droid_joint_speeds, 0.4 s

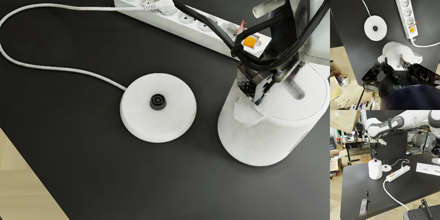R joints 4 56 36 -62 -31 108 -47, 694 316 174, -2 -2 -100, -99 11 1, 51. Camera 940 382 539, -30 -32 -90, -73 68 0

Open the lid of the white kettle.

[0.01, 0.01, 0.00, 0.02, 0.00, -0.02, -0.01, 0.42]
